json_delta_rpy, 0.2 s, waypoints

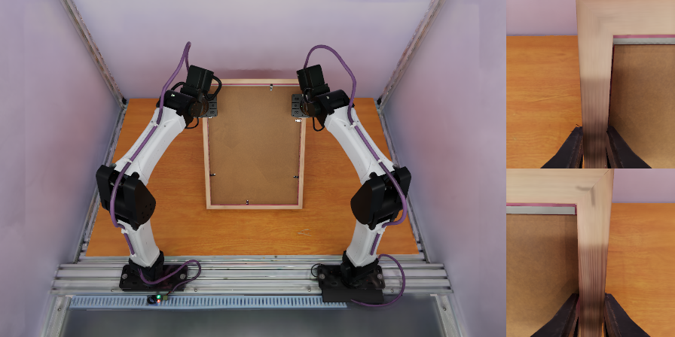R 476 -165 278, 69 -1 -72, 0 -100 1, 15. L 476 156 277, 70 0 -72, 1 -100 0, 15. Camera -163 4 967, 51 -1 -86, 0 -100 1

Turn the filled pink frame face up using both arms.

{"right": {"position": {"x": 26.9, "y": 5.5, "z": 62.2}, "rotation": {"roll": 0.4, "pitch": -15.1, "yaw": 0.2}, "grip": 0.00}, "left": {"position": {"x": 24.5, "y": 5.1, "z": 64.8}, "rotation": {"roll": 0.5, "pitch": -15.5, "yaw": -0.1}, "grip": 0.00}}
